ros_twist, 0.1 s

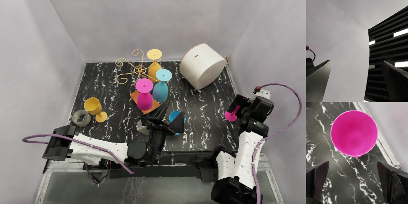R 221 -432 172, 72 -40 -56, -49 -87 0, 88. L 124 -53 377, 94 -31 12, 12 65 75, 88. Camera -125 10 852, 51 2 -86, 0 -100 -3

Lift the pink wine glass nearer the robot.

right_twist: {linear: {x: 0.078, y: -0.044, z: -0.046}, angular: {x: -0.05, y: -0.03, z: -0.05}}
right_gripper: {position: 0.088}
left_twist: {linear: {x: 0.000, y: 0.000, z: 0.000}, angular: {x: 0.00, y: 0.00, z: 0.00}}
left_gripper: {position: 0.088}
